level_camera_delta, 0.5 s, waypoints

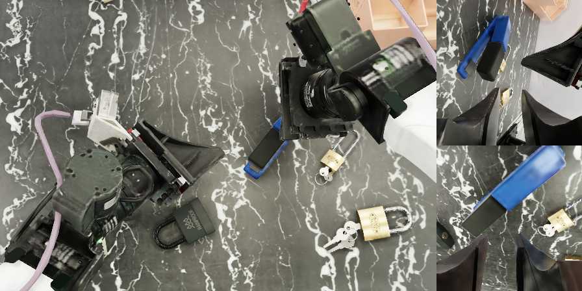R 111 649 185, -20 95 24, 98 18 9, 28. L -9 630 143, 62 40 68, 39 -90 19, 20. Camera 750, 1 97 24, 100 -1 0

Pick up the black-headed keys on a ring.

R456486513528449520499 L480507510490499523501
